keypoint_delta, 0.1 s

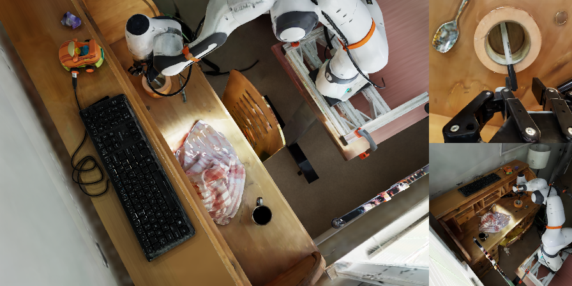R -262 1213 666, -13 99 11, -65 0 -76, 36. Camera 1335, 1 96 29, 100 -1 0

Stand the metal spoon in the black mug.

R564504473496495511489495530
